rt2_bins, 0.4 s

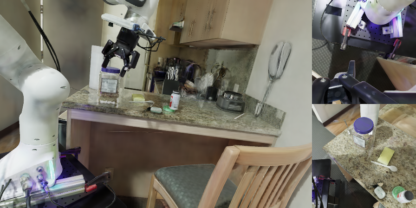R 220 -70 214, -34 11 -94, -18 97 17, 87. Camera -219 -652 319, 75 60 -27, 65 -74 16

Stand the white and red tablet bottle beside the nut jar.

0 174 126 121 125 118 95 0
